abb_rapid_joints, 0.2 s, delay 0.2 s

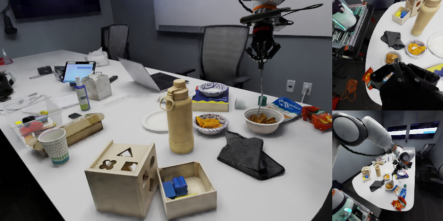R joints -29 37 -10 -91 19 94 34, 467 -276 245, -27 52 -81, 96 20 -19, 4. Camera 99 554 491, 68 -60 -43, -69 -72 -9
MoveAbsJ [-29.1,36.9,-10.1,-91.2,19.1,94.0,34.2], vmax, fine, tool0;
g_MoveTo 4.3;

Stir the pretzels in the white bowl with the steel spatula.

MoveAbsJ [-28.9,30.0,-11.5,-103.2,18.0,97.6,31.4], vmax, fine, tool0;
g_MoveTo 0.1;
